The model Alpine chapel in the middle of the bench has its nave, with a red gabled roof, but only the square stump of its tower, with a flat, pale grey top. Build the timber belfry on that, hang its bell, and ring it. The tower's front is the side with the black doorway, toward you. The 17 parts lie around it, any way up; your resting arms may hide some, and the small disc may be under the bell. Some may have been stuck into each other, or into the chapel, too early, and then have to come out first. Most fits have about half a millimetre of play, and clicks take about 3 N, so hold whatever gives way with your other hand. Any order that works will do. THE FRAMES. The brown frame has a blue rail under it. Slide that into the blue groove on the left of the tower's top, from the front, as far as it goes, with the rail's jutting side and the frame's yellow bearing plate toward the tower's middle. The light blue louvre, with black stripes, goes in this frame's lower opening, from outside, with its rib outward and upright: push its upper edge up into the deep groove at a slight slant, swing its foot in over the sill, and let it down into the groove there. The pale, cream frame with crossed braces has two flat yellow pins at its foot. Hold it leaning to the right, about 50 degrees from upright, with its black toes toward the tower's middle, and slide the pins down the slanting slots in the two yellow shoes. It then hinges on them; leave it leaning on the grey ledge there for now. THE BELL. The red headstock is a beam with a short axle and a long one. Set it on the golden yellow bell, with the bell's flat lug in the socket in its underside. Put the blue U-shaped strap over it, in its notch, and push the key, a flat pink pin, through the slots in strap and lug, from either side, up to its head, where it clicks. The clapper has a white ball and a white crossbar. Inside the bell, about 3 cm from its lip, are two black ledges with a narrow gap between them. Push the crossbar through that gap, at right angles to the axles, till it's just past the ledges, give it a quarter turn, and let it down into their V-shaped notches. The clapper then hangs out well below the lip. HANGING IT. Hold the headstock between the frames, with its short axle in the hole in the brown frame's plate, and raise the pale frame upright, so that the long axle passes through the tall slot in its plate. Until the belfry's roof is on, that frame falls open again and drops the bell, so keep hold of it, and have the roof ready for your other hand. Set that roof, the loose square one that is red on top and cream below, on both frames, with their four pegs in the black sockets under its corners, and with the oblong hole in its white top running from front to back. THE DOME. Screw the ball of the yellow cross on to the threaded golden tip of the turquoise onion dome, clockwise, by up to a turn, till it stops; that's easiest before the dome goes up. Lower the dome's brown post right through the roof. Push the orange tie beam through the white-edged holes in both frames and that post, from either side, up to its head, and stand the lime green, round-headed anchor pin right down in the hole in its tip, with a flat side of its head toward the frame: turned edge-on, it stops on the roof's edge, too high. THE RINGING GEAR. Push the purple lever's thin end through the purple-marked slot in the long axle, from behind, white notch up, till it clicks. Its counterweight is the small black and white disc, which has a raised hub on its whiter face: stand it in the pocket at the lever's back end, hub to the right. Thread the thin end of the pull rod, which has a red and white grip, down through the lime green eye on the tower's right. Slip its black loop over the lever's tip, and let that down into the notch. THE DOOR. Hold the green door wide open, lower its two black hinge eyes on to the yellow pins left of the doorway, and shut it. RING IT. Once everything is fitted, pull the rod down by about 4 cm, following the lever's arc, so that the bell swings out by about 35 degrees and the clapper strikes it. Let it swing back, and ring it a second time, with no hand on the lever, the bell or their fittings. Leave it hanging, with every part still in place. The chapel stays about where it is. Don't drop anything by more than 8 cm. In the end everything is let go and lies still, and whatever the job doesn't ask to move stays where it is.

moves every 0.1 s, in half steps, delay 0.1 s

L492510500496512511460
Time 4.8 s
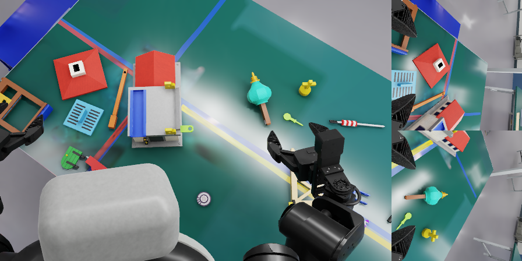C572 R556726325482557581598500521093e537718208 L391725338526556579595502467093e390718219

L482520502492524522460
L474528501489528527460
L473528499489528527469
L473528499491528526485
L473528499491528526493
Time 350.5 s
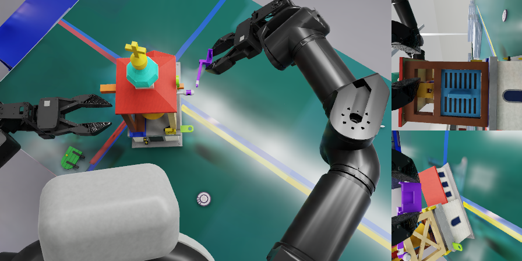C572 R504732372432573492486477404050e561658296 L446720330600501503497500600042e351665281

R465500517513482505490
R478502513509490504490
R483502507509492502490
R484500501509490502490
R482498500507490503490
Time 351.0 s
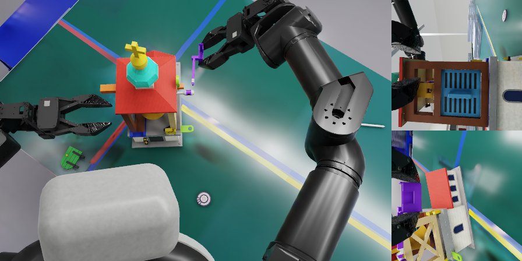C572 R498731374430571491497485401050e556660298 L446720330600501503497500600042e351665281

R485500499505494503490
R486502501505494503490
R486502501507494503490
R485502499505494503490e493496504
R487500498504494501490e493494504
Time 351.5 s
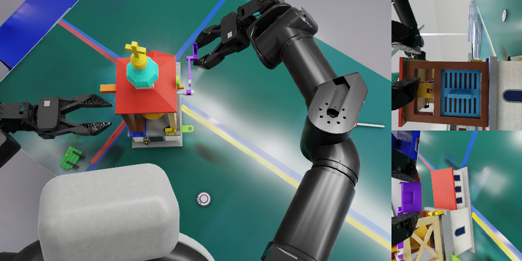C572 R495731374428569491503489401050e555661298 L446720330600501503497500600042e351665281

hold
hold
hold
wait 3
L516500501
L531500500
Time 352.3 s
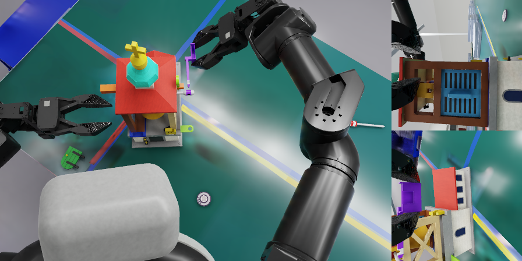C572 R495731374429570491504491401050e554660299 L447720331600501504496500600042e352665282

L532498496
L526498497
L522498500
L520498498
L516498499
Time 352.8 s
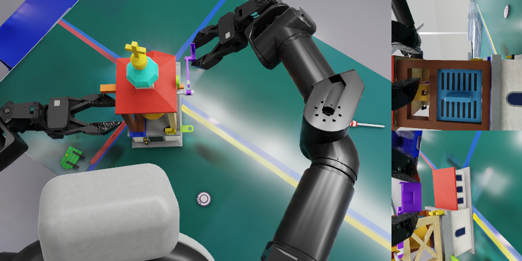C572 R495731374429570491504491401050e554660299 L453720330600501504496500600042e353665284

L514498497
L514498497
L514498497
L514498499
L510498498
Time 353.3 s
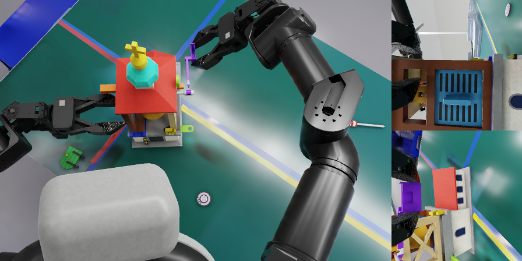C572 R495731374429570491504491401050e554660299 L456720330600501504496500600042e354666285

L505498497
L502498498
hold
hold
L502498498500502498460
L500498500500502500460
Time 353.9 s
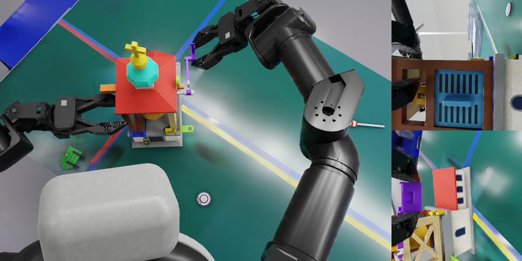C572 R495731374429570491504491401050e554660299 L456720330600500503497500600034e354666285

L500500502500500500467
L498500502500498500486
L498500502500498500485
L498500502500500500485
hold
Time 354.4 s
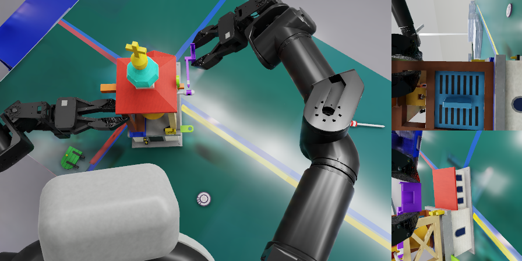C572 R495731374429570491504491401050e554660299 L457720330600500502498500600016e355666285

hold
hold
hold
R502502498498502500490
R503506495496504501490
R506504491
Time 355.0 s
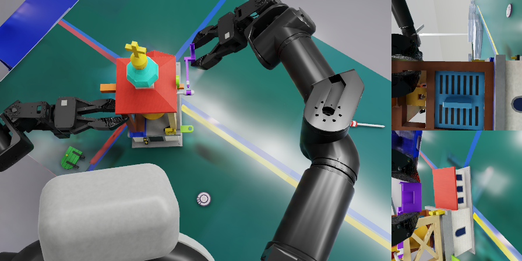C572 R494732374429570491503490401050e555660299 L456720330600500502498500600016e355666286

R505502487
R504500489
hold
hold
hold
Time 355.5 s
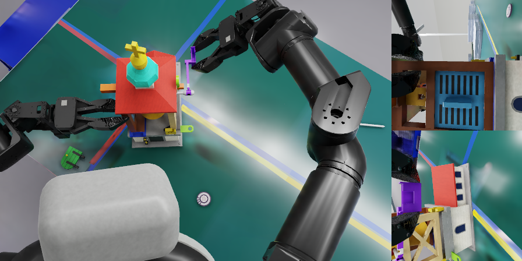C572 R495732372429570490503489401050e557660298 L456720330600500502498500600016e355666286

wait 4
R500500498
R499500496
R499500494
R499500494
R501500494
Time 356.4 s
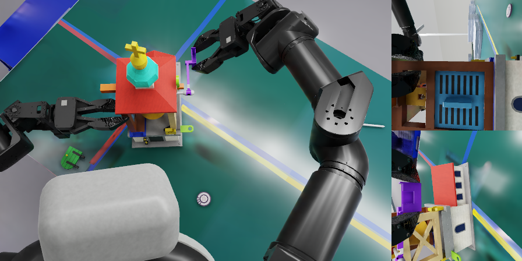C572 R495732371429570491502489401050e559659297 L456720330600500502498500600016e355666286

R500500492
R500500492
R498498492
R500498490
R500500488
